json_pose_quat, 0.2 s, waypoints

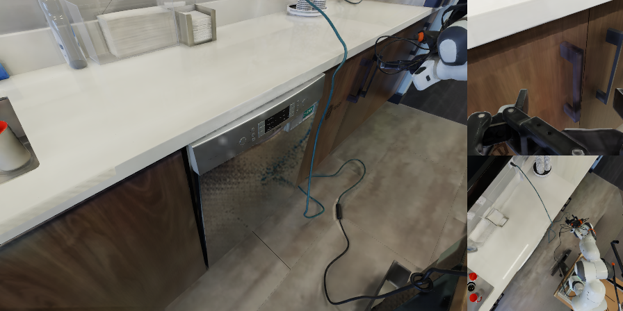R 511 -595 -62, 82 -43 -37, -49 -87 -9, 88. Camera 237 490 296, 55 -48 -68, -66 -75 1
{"arm": {"position": [0.511, -0.595, -0.062], "rotation": [0.107, 0.794, -0.236, 0.550], "gripper": 0.088}}

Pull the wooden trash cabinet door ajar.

{"arm": {"position": [0.517, -0.604, -0.066], "rotation": [0.126, 0.799, -0.224, 0.543]}}
